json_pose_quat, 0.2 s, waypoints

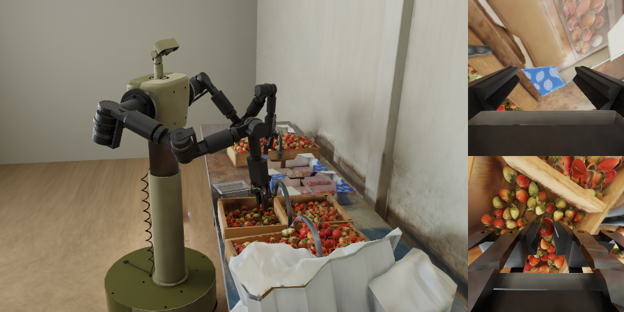R 543 -171 104, 13 7 -99, 82 -57 7, 20. L 399 415 118, -4 -1 -100, 1 -100 1, 78. Camera 951 -1611 857, -33 88 -34, 94 35 0
{"right": {"position": [0.543, -0.171, 0.104], "rotation": [0.001, 0.882, 0.465, 0.073], "gripper": 0.020}, "left": {"position": [0.399, 0.415, 0.118], "rotation": [0.003, 1.000, 0.005, -0.018], "gripper": 0.078}}

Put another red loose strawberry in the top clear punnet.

{"right": {"position": [0.541, -0.170, 0.103], "rotation": [-0.001, 0.883, 0.463, 0.072]}, "left": {"position": [0.397, 0.416, 0.117], "rotation": [0.003, 1.000, 0.005, -0.019]}}
